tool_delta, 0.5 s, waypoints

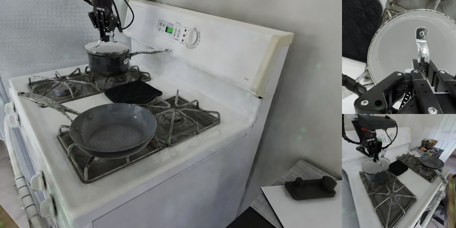R -241 239 909, -2 100 -2, -85 -1 53, 16. Camera 412, 2 53 85, 100 -5 0

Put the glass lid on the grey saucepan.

R492501506501497501484
